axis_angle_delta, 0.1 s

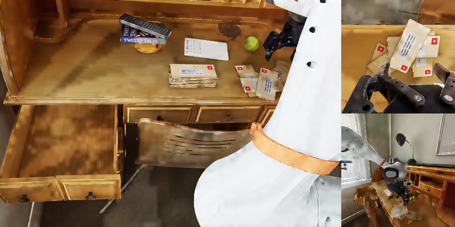R 523 -429 122, 3 -1 -100, 21 98 0, 88. Camera -70 233 713, 58 -29 -76, -32 -94 11

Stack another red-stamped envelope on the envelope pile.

position: 0.0 -0.1 0.0; rotation: 0.06 -0.01 -1.00 11.9; gripper: 8.8
